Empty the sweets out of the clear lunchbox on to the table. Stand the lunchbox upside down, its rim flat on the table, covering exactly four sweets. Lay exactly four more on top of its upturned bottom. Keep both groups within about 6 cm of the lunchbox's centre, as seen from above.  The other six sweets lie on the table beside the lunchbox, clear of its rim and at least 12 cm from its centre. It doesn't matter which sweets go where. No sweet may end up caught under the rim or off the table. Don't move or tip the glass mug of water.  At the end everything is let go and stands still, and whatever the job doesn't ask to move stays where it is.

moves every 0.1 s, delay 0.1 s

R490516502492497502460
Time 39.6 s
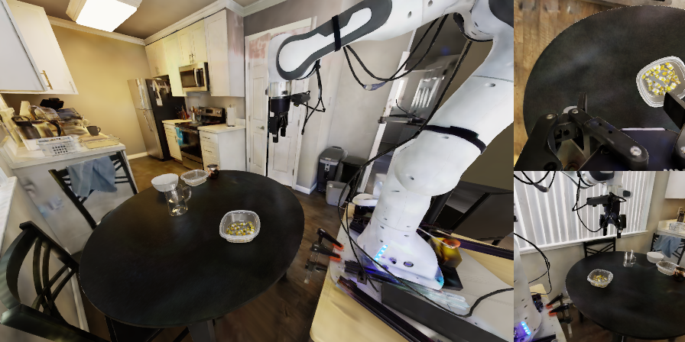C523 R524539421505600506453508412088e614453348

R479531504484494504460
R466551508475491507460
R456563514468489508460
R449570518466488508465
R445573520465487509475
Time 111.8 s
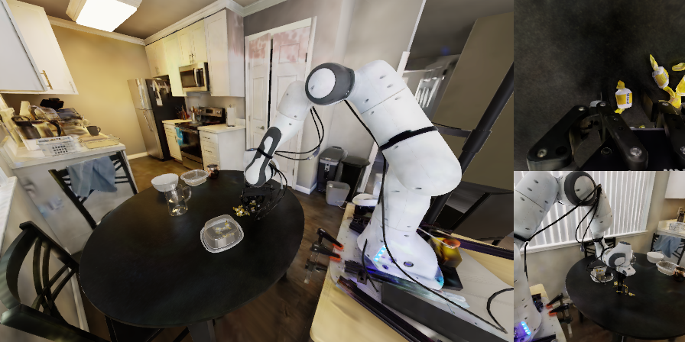C523 R495640432500600500401500485042e556487389

R501498499500499500460
R501498499500499500461
R501499499500499500471
R501500499500499499481
R500500500500499500488
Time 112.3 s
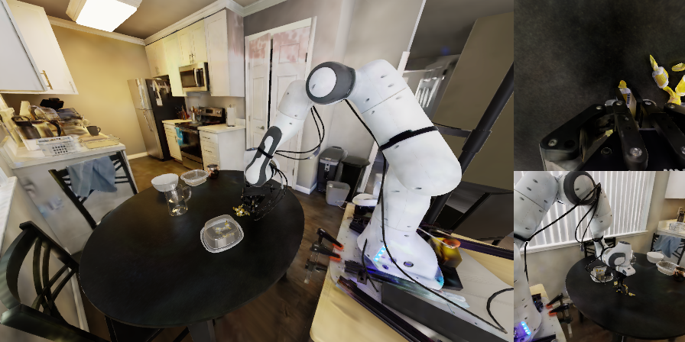C523 R495640432500600500401500485013e557485388

R500480500500499500487
R500460501500499500487
R499438498500500499490
R498422495500501499490
R487430480500505499490
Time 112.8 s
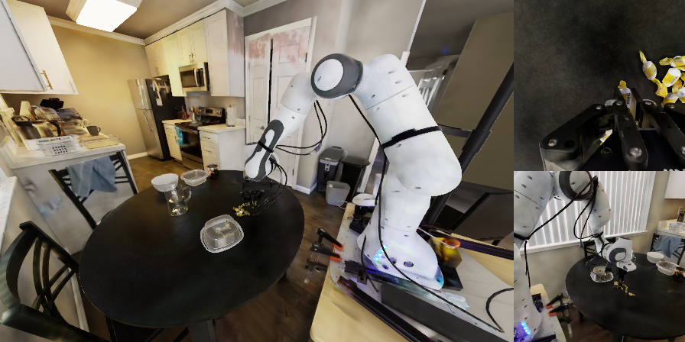C523 R493627432500600500401500484013e560480385

R478444466500510499490
R464469449500515499490
R453489438500519499490
R446501434500521499490
R442505435500523499490
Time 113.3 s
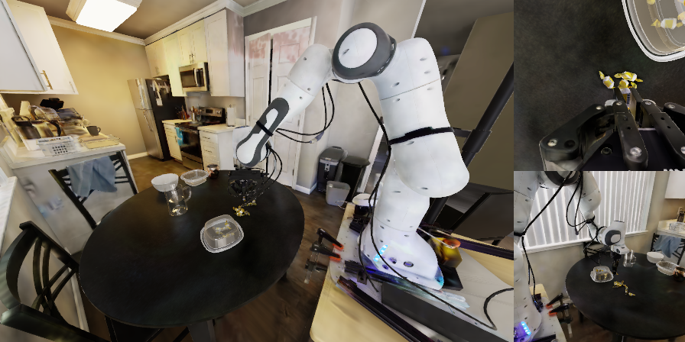C523 R479612410499600500400499500013e562473373

R438506439500523499490
R435507443500524499490
R437511449500522499490
R440515454500521499490
R456526472500516499490
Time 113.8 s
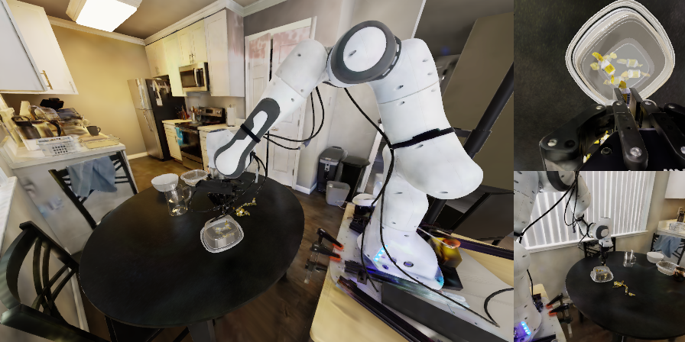C523 R459612386499600500403499523013e554477365

R469536488500511499490
R482537502500508498490
R487533509500506499490
R488525509501505500490
R487518507501504501490
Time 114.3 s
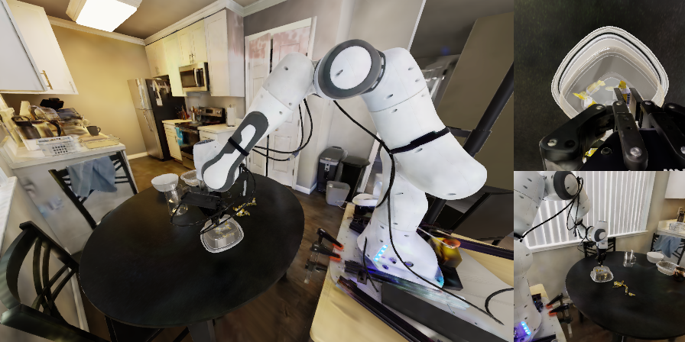C523 R456620384502600500404502528013e548483363

R487513505500504501490
R487510504500503501490
R488508504500503501490
R489508504501503501490
R490508504500503501490
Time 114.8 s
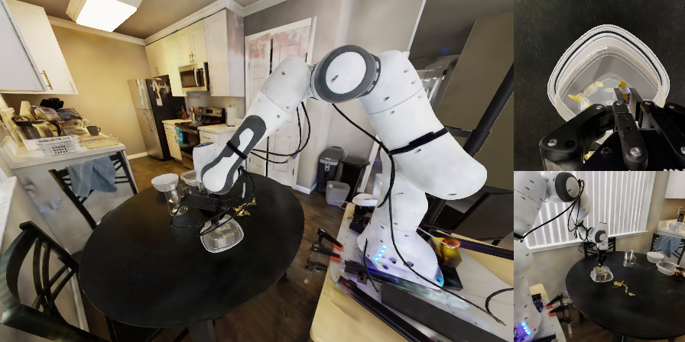C523 R455621384501600500404501528013e547485363

R490508504500503501490
R491508504500503501490
R493506503
R496504502
R498501501
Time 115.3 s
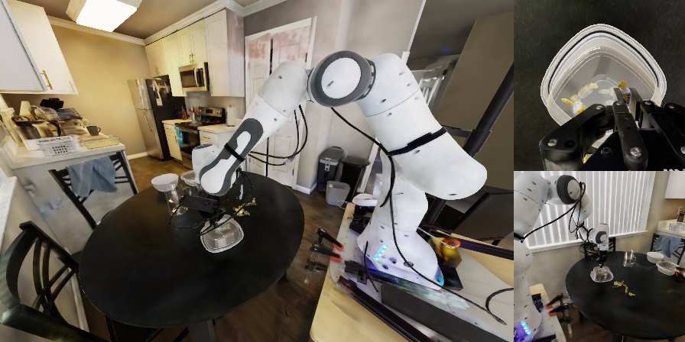C523 R453624385501600500405501530013e545487364

hold
R501498499
R501498499
R502498499
R502498499
R502498499
R502498499
R502498499
R502498500
R502498500
R502498500
R502498500
R502499500
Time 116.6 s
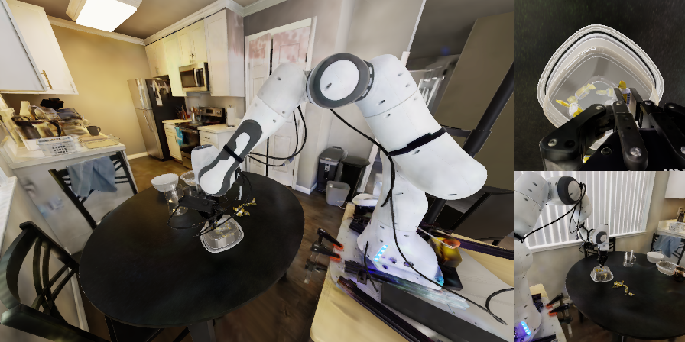C523 R452624385500600500405500531013e545487364

R503499500
R503500499
R502500499
hold
hold
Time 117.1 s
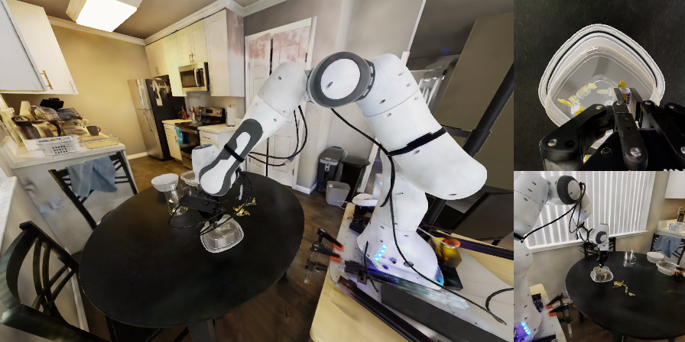C523 R453623385500600500405501531013e545487364

hold
hold
R500500500500500500518
R500499500500500500518
R501484503500500500517
R503468506500500500508
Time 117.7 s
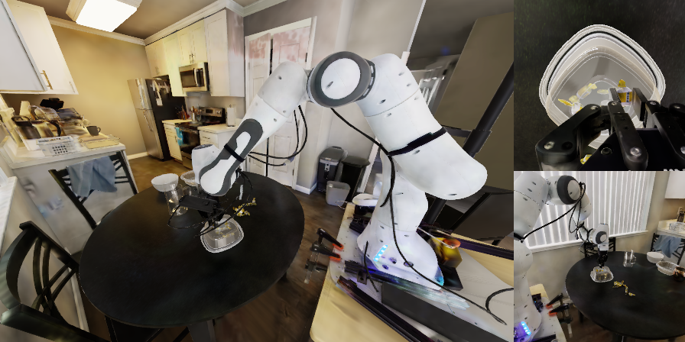C523 R453623385500600500405500531030e546485364

R515466524500497500500
R529469541500495499500
R542481559500492498500
R550491571499491498500
R552498575499490498500
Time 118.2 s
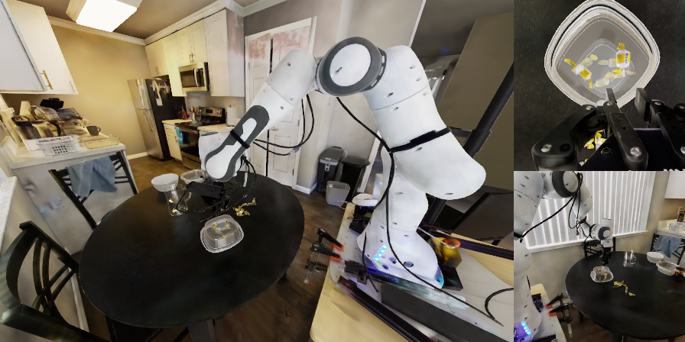C523 R462613403500600501404500527030e553479368

R551500574498489499500
R548500572499489500500
R545500570499488501500
R543504570499488501500
R542508569499488501500
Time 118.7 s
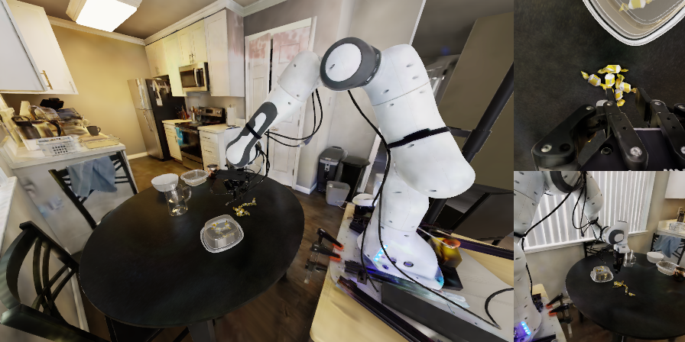C523 R480614428502600501402501518030e559477378

R540515568499489501500
R537522567499489501500
R530525559499490501500
R523527552499491501500
R509521535499493502500
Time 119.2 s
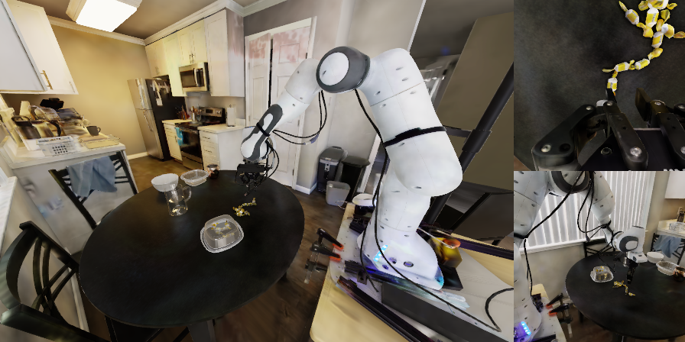C523 R497618451502600500400502509030e563478387

R498515521500495502500
R491510511500496502500
R489507506500496501500
R489506505499496501500
R490506505499496501500
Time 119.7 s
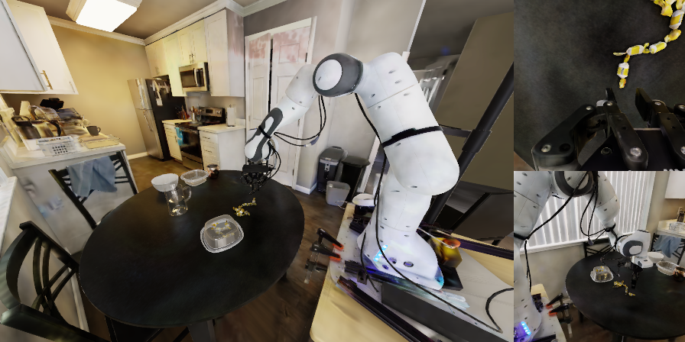C523 R498620455501600501400501507030e563481390

R492506505
R496506504
R499503503
hold
R501498500
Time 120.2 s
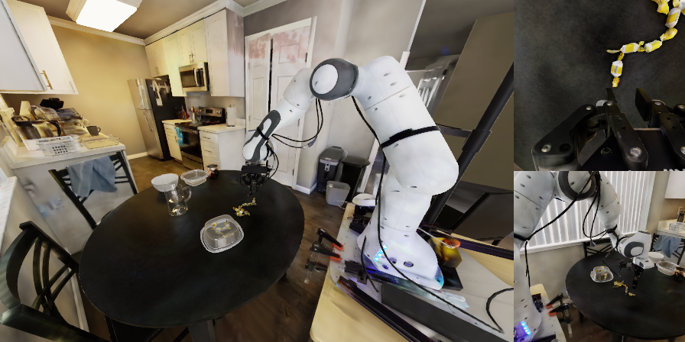C523 R496622457500600500400500504030e562483392

R501497498
R501498497
R502498497
R502498498
R502498498
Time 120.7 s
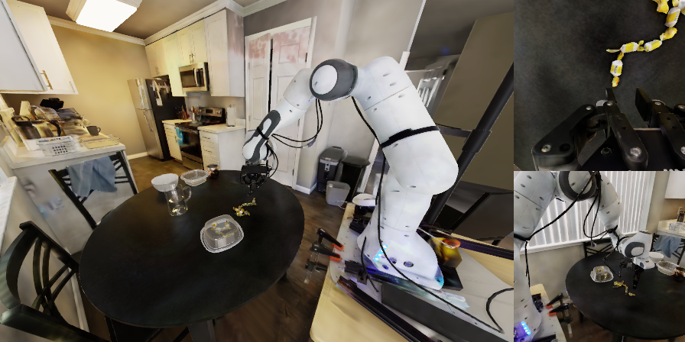C523 R496622457500600500400500504030e562483392

R502498499
R502498499
R502498499
R502498499
R502498499
R502499499
R502499499
R502500499
R502500499
hold
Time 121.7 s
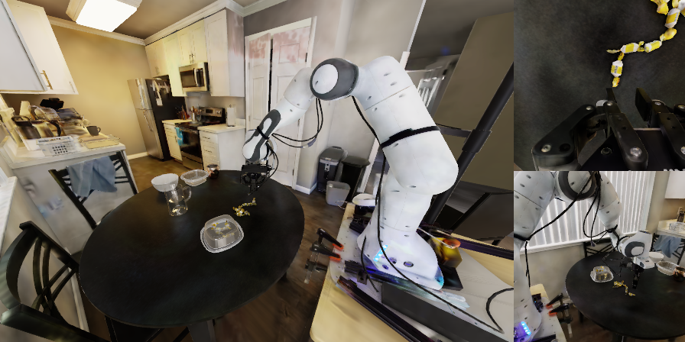C523 R496622456500600499400500504030e562483392

hold
hold
hold
hold
R499514493501507500512
R499528485501513500512
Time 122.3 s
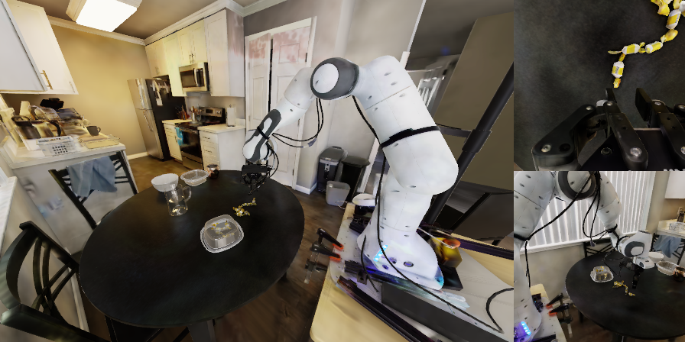C523 R497622456500600499400500505033e562483392

R498538485501513500509
R496546489502510500500
R496543497502506500500
R495537502502504500500
R495529505502502500500
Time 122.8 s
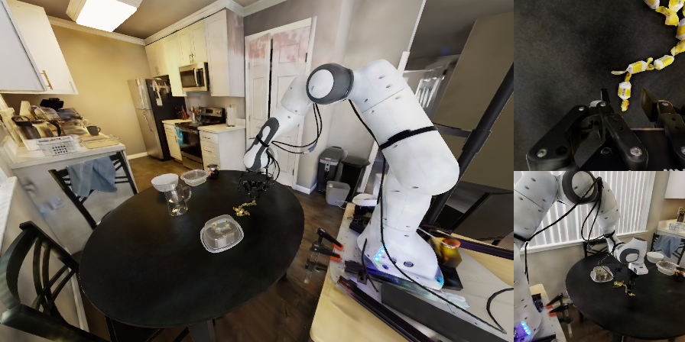C523 R498634450501600498401501515042e559487392

R492522506
R491517507
R490514507
R490512507
R490511507
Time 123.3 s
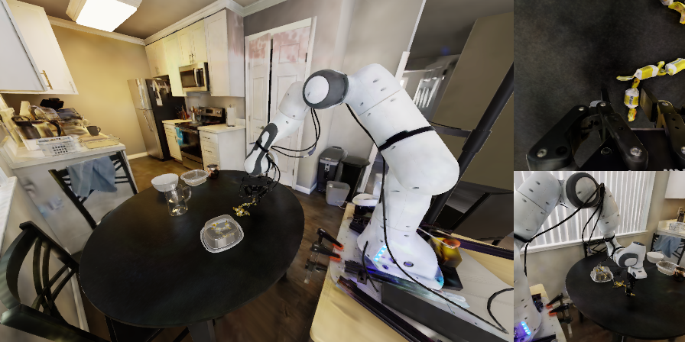C523 R499637450501600498401501515042e557489394

R490510507
R491509506
R491509506
R491509506
R492508505
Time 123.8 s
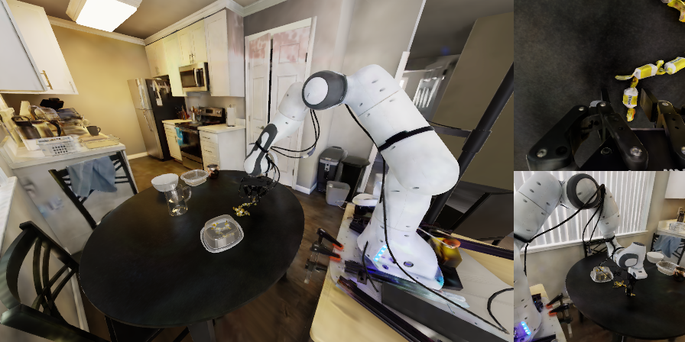C523 R497639451500600499401500515042e556491394

R494506503
R497504502
hold
hold
R501498500
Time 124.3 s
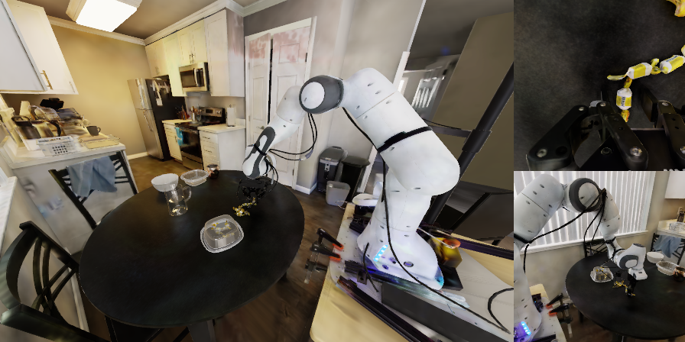C523 R496640452500600500401500516042e555492394

R502498500
R501498499
R501498499
R501498498
R501498498
R501498499
R501498499
R501498499
R501498499
R501498499
R501498499
R501499499
R501499499
R502499498
R502499498
R502499498500500500460
R502499498500500500460
R501499499500500500462
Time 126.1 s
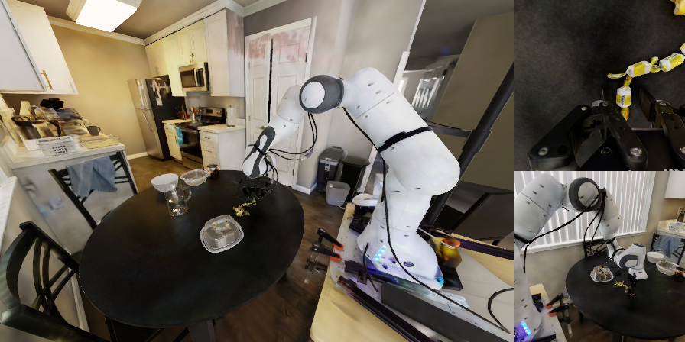C523 R496640452500600500401500516028e555492394

R501499499500500500472
R500500500500500500481
R500500500500500500487
R499482500500500500487
R499465500500500500487
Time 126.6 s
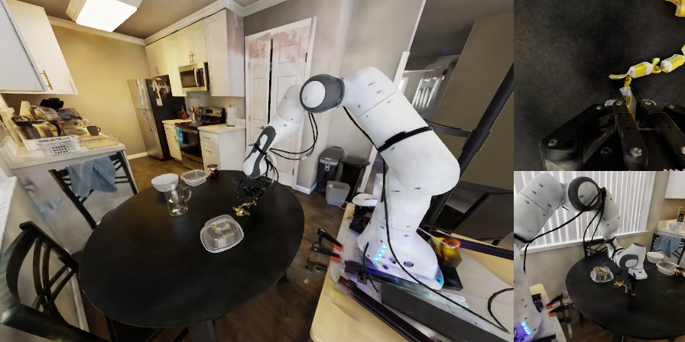C523 R496639452500600500401500516013e557490393

R499443498
R500427496
R496432482500501499490
R492442469500502499490
R484465449500503498490
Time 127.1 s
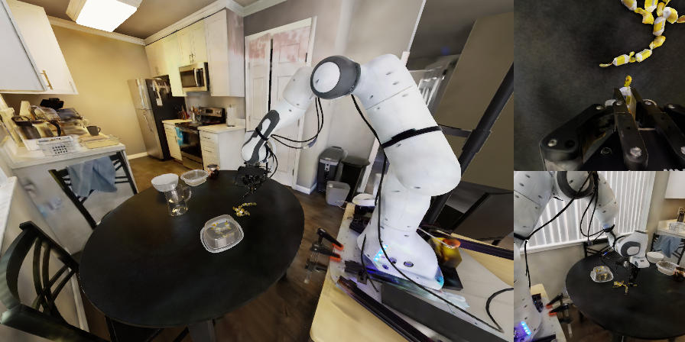C523 R493617450499600500401499517013e561480387

R478484435500504498490
R473497428501504498490
R471502426501504498490
R469502429502504499490
R467501431502504500490
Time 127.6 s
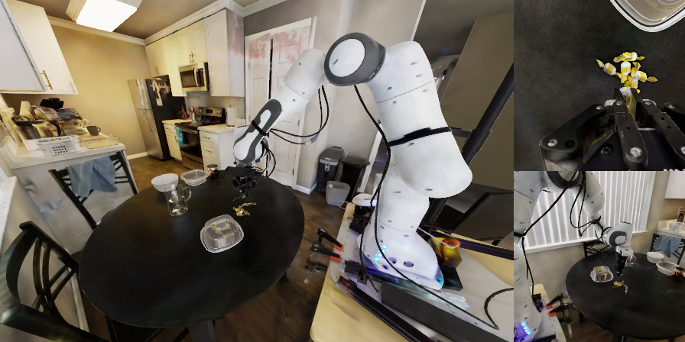C523 R481613419501600498403501522013e560474374

R466500433502505500490
R465499433502505500490
R464499433502505501490
R462500432502504501490
R463504440502504501490
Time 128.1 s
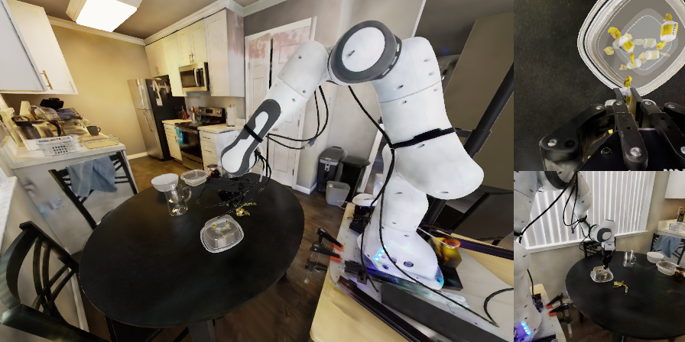C523 R469613390501600498404501528013e557474364

R464508448502504501490
R472519469502503500490
R479530487
R484533501
R486532507
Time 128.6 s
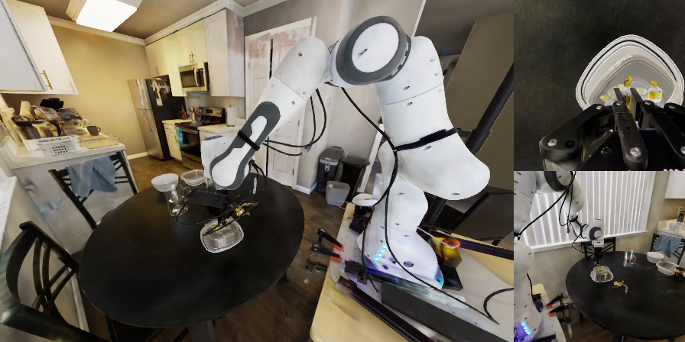C523 R464617378501600498405502531013e554476359

R486525507
R486519507
R486512506
R487509506
R487507506
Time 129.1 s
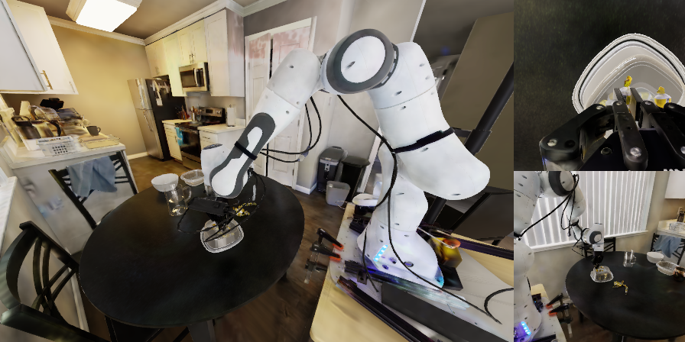C523 R464622378502600499405502531013e550480359

R488507506
R488507506
R489507505
R490507505
R493506503
R495504501
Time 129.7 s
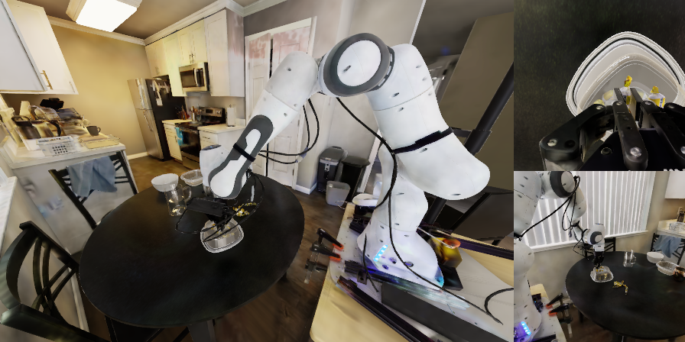C523 R462623380501600500405501531013e549481360

R498501499
hold
R501497499
R502497499
R502498500
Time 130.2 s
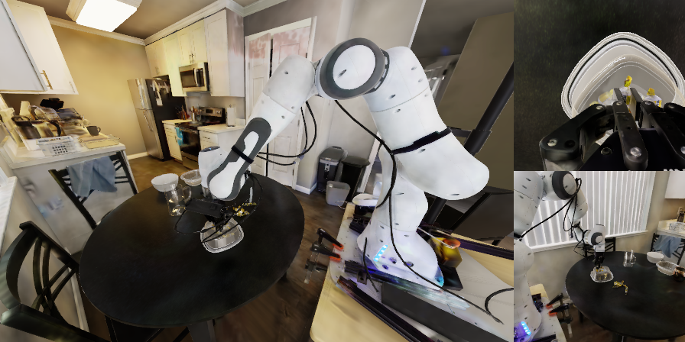C523 R460624380501600500405501531013e548482361

R502498500
R502498500
R502498500
R502498499
R502498499
R502498499
R502498499
R503498499
R503499499
R503500499
R503500500
hold
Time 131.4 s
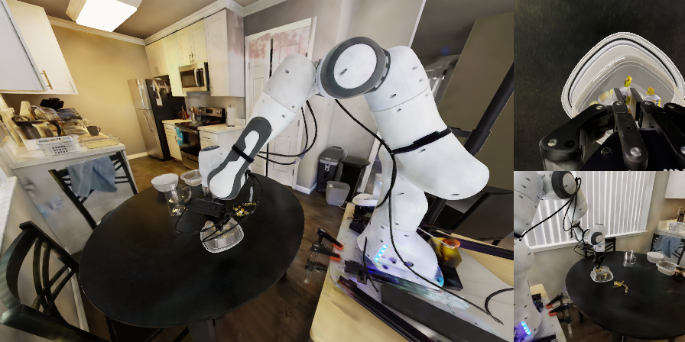C523 R461623380501600500405501531013e549482360

hold
hold
hold
hold
R500500500500500500518
R500499500500500500518
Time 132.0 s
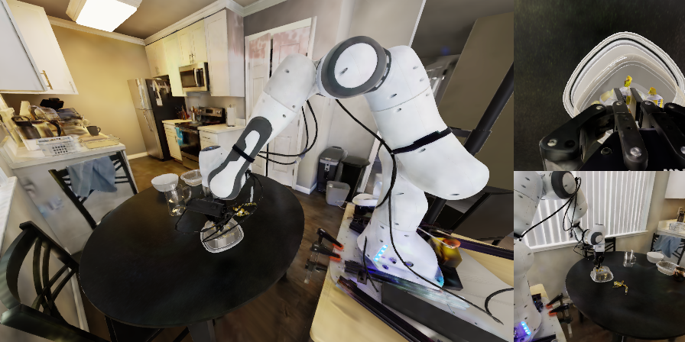C523 R461623380501600500405501531013e549481360

R500483502500498500517
R501467504500496500508
R505465518500482500500
R510469532500468500500
R515482545500456500500
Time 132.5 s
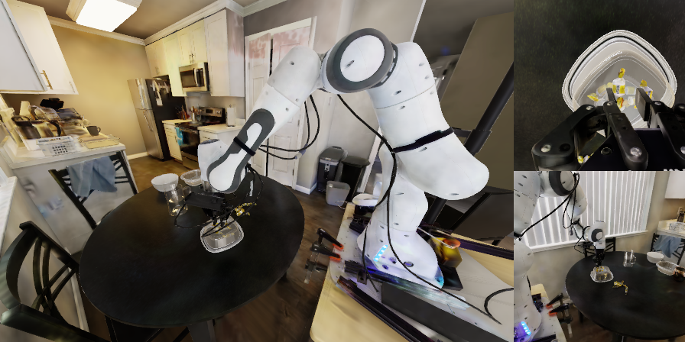C523 R461614385500600501401500514030e553478363

R517493553499449499500
R517500554499445499500
R515503553499443499500
R513503551499442499500
R511503550499442499500
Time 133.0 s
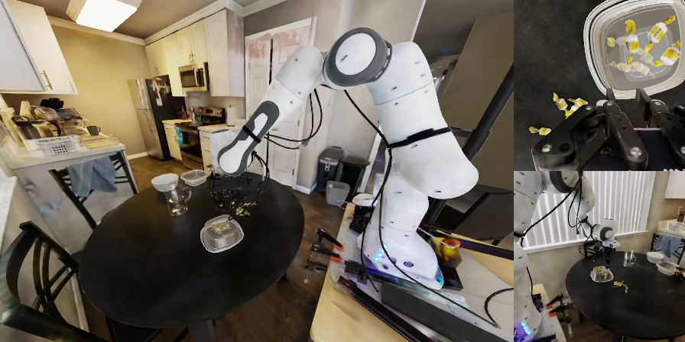C523 R468613406500600501414501449030e558476373

R509504550499442499500
R506505552499442499500
R504511553499442499500
R503517554498442499500
R502524554498443499500
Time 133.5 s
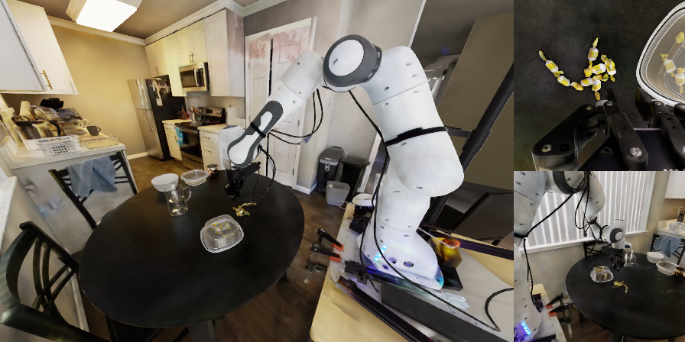C523 R474612424500600502461502408030e561478383

R501528553498444500500
R499528547498451500500
R497527540498457500500
R492520526498472500500
R489514514498483501500
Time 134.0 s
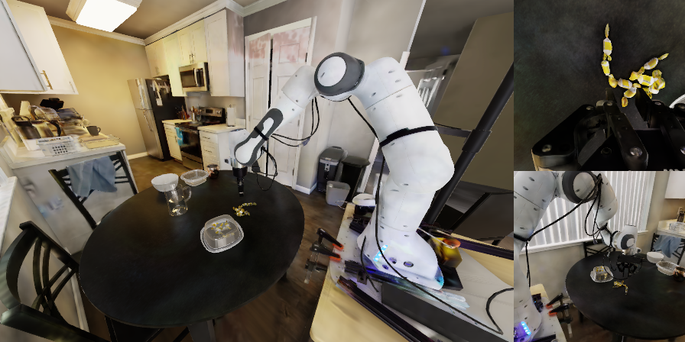C523 R479619441501600501519501402030e562483393

R488510505499491501500
R489507502499494500500
R490506502499496500500
R491506503499497500500
R493507503
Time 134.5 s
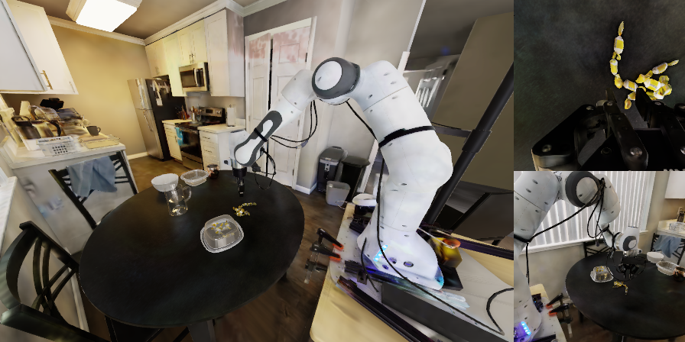C523 R477620441500600500524500403030e562486395

R495506502
R497504501
hold
hold
R500498499
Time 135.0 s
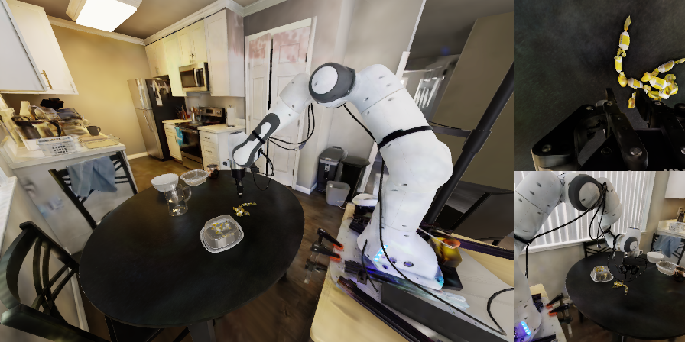C523 R476622442500600500525500403030e561488396

R501498498
R502498498
R502499499
R502499499
R502499499
R502499499
R502499499
R502499499
R502499499
R502499499
R502499499
R502498499
R501498499
R501498499
hold
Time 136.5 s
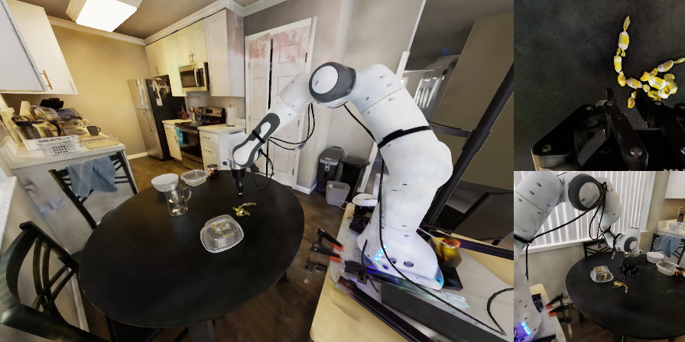C523 R476622441500600500525500403030e561487396

hold
hold
hold
hold
R515506503500502500512
R531512505500504500512
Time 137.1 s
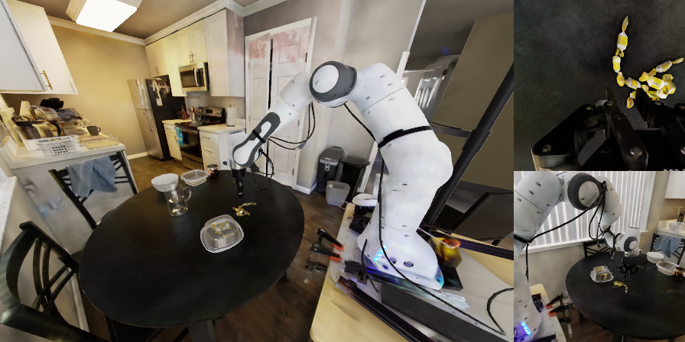C523 R477622441501600499525499403033e562487396

R543520507500506501509
R549526508500507502500
R537530505500506502500
R523532502500504502500
R508528499500502502500
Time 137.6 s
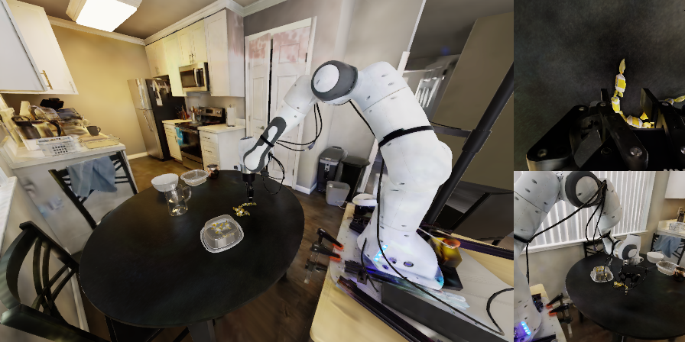C523 R493631444502600499519499402042e564486398

R497527499
R493524500
R493522502
R492519504
R492516505
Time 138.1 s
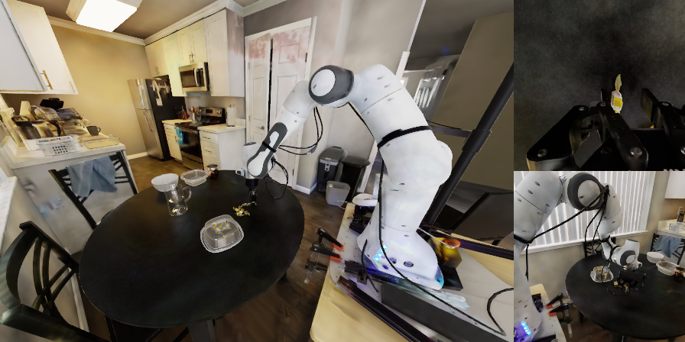C523 R494637442501600498518498402042e563488399

R491512505
R490510505
R490509506
R490508506
R490508506
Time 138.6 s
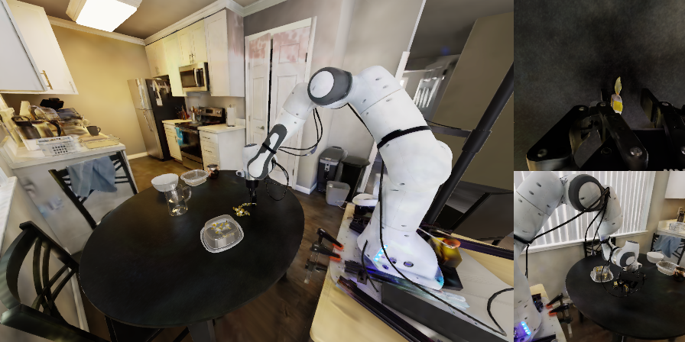C523 R494638442501600498518498402042e563490400

R492508505
R494507503
R496504502
R498501501
hold
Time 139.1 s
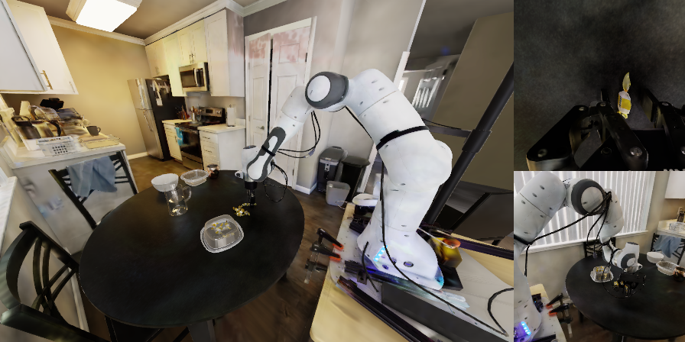C523 R492640444500600500518500402042e562492401

R500500500
hold
hold
hold
hold
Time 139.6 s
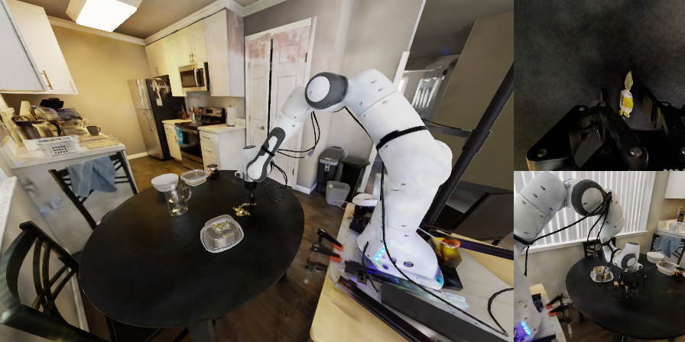C523 R492640444500600500518500402042e561492401

hold
R501499499500500500460
R501498499500500500460
R502498498500500500462
R503499498500500500471
R504496498500500500481
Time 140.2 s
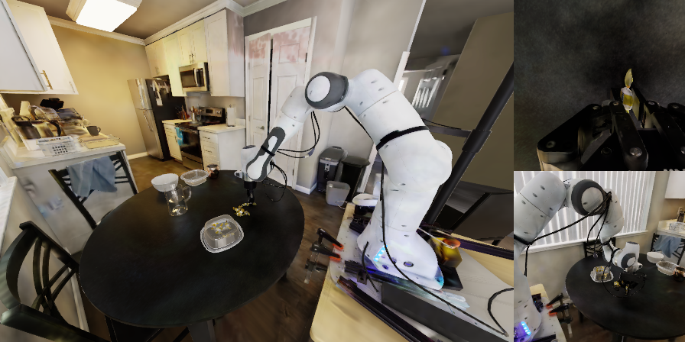C523 R491640444500600500518500402011e561492401

R504496498500500500489
R504478498500500500489
R504460498500500500489
R503437496
R504418492
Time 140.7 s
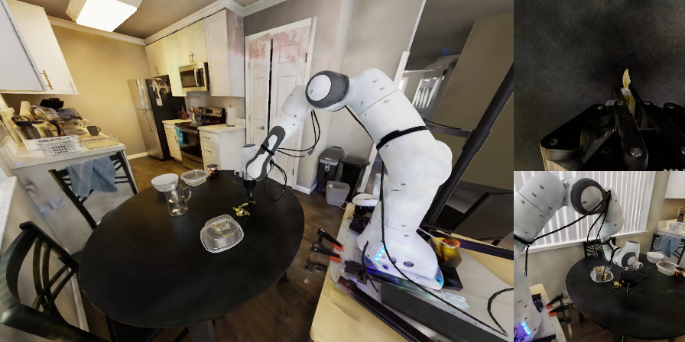C523 R489632445499600502518502402011e563488398

R499421476498499498490
R493432461497497498490
R483456441497494499490
R474476428497493499490
R468489420497493498490
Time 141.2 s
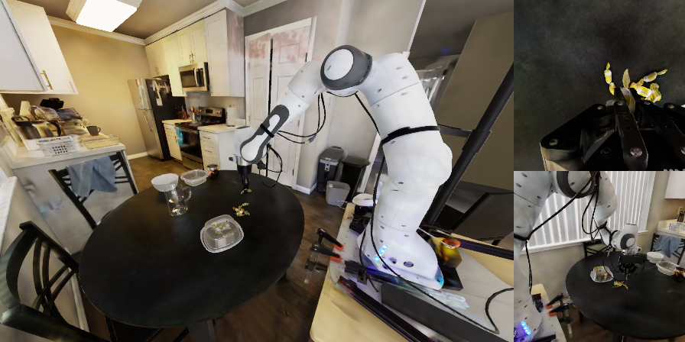C523 R479614432498600501524502403011e565479389

R464495419498493498490
R463495422499492498490
R461495426499492498490
R463499436499492498490
R464503444500493498490
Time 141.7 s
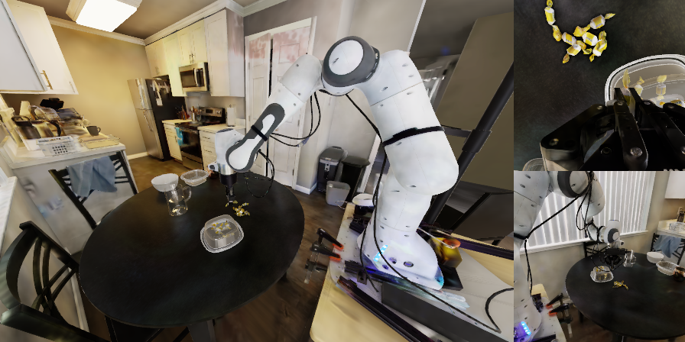C523 R465613404498600500534501406011e559479382

R476515465500496498490
R486524482500498498490
R495525496
R498522504
R498515506
